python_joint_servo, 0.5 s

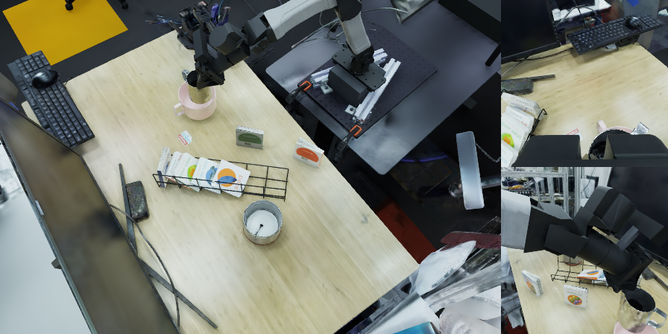R joints -20 116 96 -15 11 8, 517 -215 211, 69 -45 -56, -55 -83 -1, 1. Camera 942 470 1245, -30 -33 -89, -74 67 0
arm.servo_j([-0.349, 2.022, 1.681, -0.269, 0.189, 0.143])
arm.gripper.move(0.001)

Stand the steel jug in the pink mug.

arm.servo_j([-0.406, 1.996, 1.613, -0.188, 0.144, 0.093])
arm.gripper.move(0.000)
